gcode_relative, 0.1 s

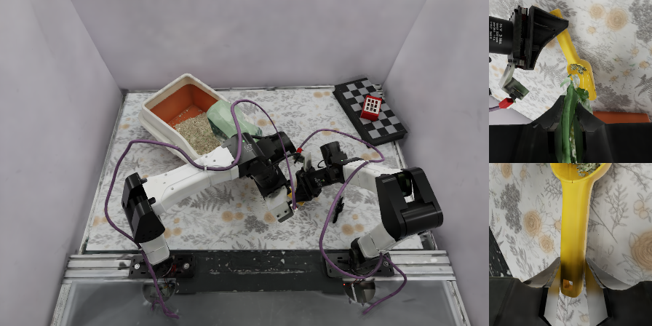R 222 -130 40, 5 74 -67, 70 -50 -51, 25. L 190 -46 211, 1 -40 -92, -39 85 -37, 8. Camera -188 26 957, 51 2 -86, 0 -100 -2

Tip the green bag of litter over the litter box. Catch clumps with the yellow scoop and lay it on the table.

T1 G91 G1 X0.0 Y0.0 Z0.0 A0.0 B0.0 C0.0 S0.0
T2 G91 G1 X0.8 Y0.5 Z1.9 A-0.3 B0.4 C0.0 S0.0
